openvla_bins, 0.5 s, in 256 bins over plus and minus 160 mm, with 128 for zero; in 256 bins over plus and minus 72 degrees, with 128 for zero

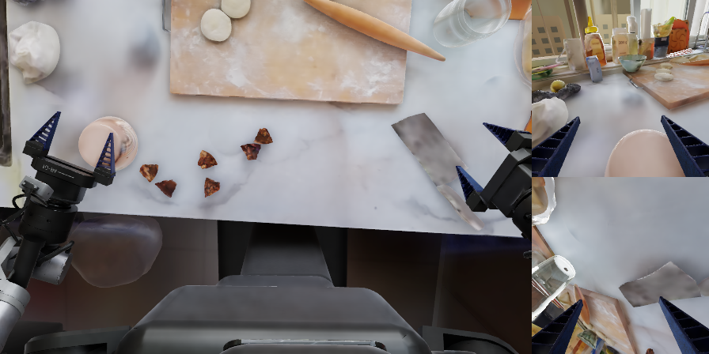R 392 -53 758, -16 -63 76, -21 77 60, 98. L -348 -96 771, 38 -92 -12, 92 38 7, 103. Camera 849, -3 14 -99

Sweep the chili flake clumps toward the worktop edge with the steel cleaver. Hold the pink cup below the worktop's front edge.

118 150 156 109 85 166 230 139 145 135 126 130 135 255
